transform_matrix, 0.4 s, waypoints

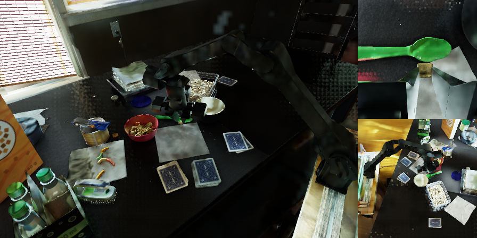R 471 7 27, 7 -21 -97, -96 -29 -1, 15. Camera 96 477 503, 50 -61 -61, -80 -60 -6
matrix: 0.284 -0.956 0.073 0.471 -0.932 -0.293 -0.213 0.007 0.225 -0.008 -0.974 0.027; gripper: 0.015

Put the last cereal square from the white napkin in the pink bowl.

matrix: 0.280 -0.957 0.075 0.471 -0.933 -0.290 -0.213 0.007 0.226 -0.011 -0.974 0.044
